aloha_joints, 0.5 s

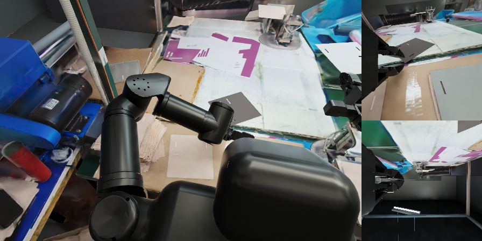R joints -130 -70 144 -107 -15 22 -23, 656 -371 308, 99 13 0, 0 0 100, 2. L joints 81 157 64 -113 50 64 13, 533 17 44, 68 -18 -71, -69 19 -70, 21. Camera -64 100 802, 61 13 -78, 21 -98 0
[1.406, 2.748, 1.124, -1.970, 0.877, 1.111, 0.232, 0.22, -2.271, -1.219, 2.507, -1.863, -0.262, 0.379, -0.399, 0.02]

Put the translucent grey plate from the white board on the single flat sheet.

[1.457, 2.779, 1.090, -1.886, 0.833, 1.057, 0.233, 0.21, -2.271, -1.219, 2.507, -1.863, -0.262, 0.379, -0.399, 0.00]
